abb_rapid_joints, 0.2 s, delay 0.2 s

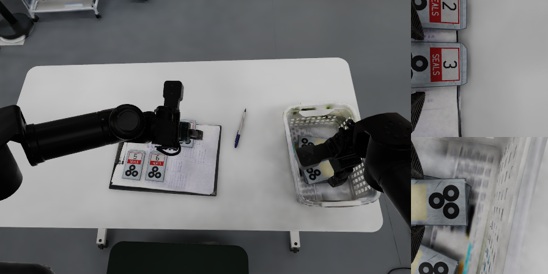R joints -59 -74 82 -79 9 -9 61, 401 -499 20, 1 0 -100, 96 27 1, 58. L joints -74 5 -100 -65 135 19 58, 513 -79 18, 34 -6 -94, -8 -100 4, 64. Camera 133 -214 858, 41 8 -91, 3 -100 -7
T_ROB_R: MoveAbsJ [-59.2,-74.1,82.4,-79.0,9.4,-8.8,60.6], vmax, fine, tool0;
T_ROB_R: g_MoveTo 57.7;
T_ROB_L: MoveAbsJ [-74.4,5.3,-100.0,-64.6,134.8,19.4,58.2], vmax, fine, tool0;
T_ROB_L: g_MoveTo 64.1;

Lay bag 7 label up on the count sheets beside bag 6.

T_ROB_R: MoveAbsJ [-60.4,-80.4,80.7,-84.2,5.9,-12.6,59.6], vmax, fine, tool0;
T_ROB_R: g_MoveTo 41.6;
T_ROB_L: MoveAbsJ [-75.6,8.8,-97.9,-69.8,137.0,19.5,59.6], vmax, fine, tool0;
T_ROB_L: g_MoveTo 63.3;
